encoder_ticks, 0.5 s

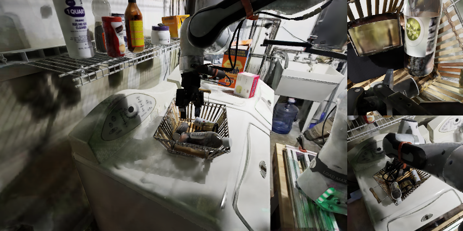R joints 5 5 -4 -119 23 110 5, 502 102 129, -22 38 -90, 29 91 31, 84. Camera 351 608 456, 34 -78 -52, -90 -42 5
2110,2110,2002,694,2315,3302,2109,84

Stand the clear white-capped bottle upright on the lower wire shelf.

2131,2142,2023,626,2343,3411,2097,77
